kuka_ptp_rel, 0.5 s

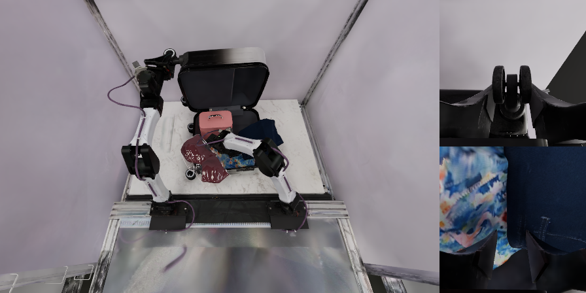R joints 51 127 99 -70 44 40, 307 -81 71, 48 -49 -73, 8 -80 60, 45. L joints 1 104 101 18 9 -89, 561 249 494, 95 -15 26, -26 -2 96, 47. Camera -169 13 963, 50 3 -87, 0 -100 -3

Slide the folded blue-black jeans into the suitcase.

R: PTP_REL {A1 -0.04, A2 0.28, A3 0.31, A4 -0.17, A5 0.03, A6 -0.08}
R: GRIP(0.0)
L: GRIP(36.7)
